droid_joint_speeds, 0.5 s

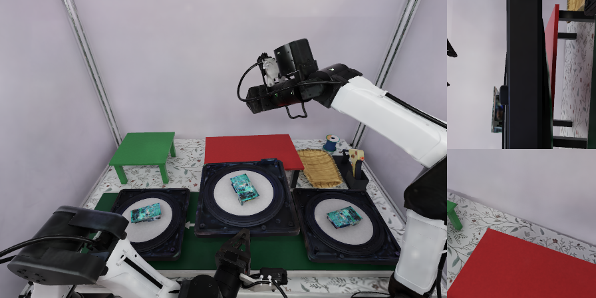R joints 40 105 117 -42 13 7, 421 -93 379, 79 37 -48, 42 -91 0, 78. L joints -97 119 52 75 -74 95, 103 -37 176, 91 -41 4, 2 -6 -100, 21. Camera -200 -4 667, 80 3 -60, 2 -100 -2

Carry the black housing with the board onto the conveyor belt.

[0.00, 0.00, -0.01, 0.01, 0.00, 0.00, 0.11, -0.01, 0.30, 0.00, 0.21, 0.00, -0.07, 1.00]
